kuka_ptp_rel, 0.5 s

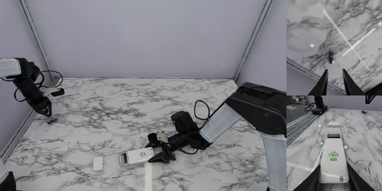R joints 44 120 45 32 -50 -36, 208 -26 12, -18 88 -45, 98 20 0, 54. L joints 10 115 87 -63 10 50, 372 433 70, 2 -16 -99, -65 -75 11, 32. Camera -166 2 638, 76 0 -65, 1 -100 1

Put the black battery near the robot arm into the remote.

R: GRIP(13.5)
L: PTP_REL {A1 2.74, A2 -0.05, A3 -1.69, A4 2.10, A5 -0.11, A6 5.16}
L: GRIP(31.5)
